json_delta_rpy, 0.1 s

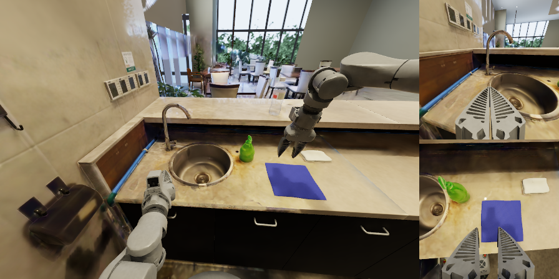R 569 -331 177, 21 -2 -98, -11 -99 0, 53. L 502 222 126, 94 18 -29, 19 -98 0, 0. Base. Camera 50 23 591, 84 0 -54, 0 -100 0

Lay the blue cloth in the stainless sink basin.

{"right": {"grip": 0.45}, "base": {"forward": 4.6, "left": 1.4, "turn_left": 0.0}}
